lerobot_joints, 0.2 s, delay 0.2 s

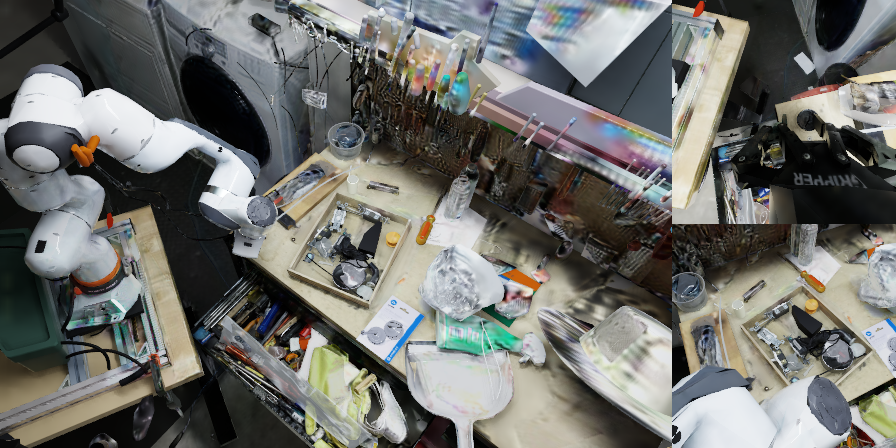R joints -29 1 15 -148 35 129 33, 376 -9 19, -11 49 -87, 97 23 0, 50. Camera 305 -857 1227, 22 53 -82, 92 -39 0
{"j1.pos": -29.5, "j2.pos": 1.2, "j3.pos": 14.6, "j4.pos": -148.3, "j5.pos": 34.9, "j6.pos": 129.4, "j7.pos": 32.9, "grip.pos": 56}

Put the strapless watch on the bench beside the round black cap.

{"j1.pos": -29.8, "j2.pos": -3.2, "j3.pos": 14.2, "j4.pos": -148.3, "j5.pos": 33.8, "j6.pos": 125.1, "j7.pos": 34.8, "grip.pos": 56}
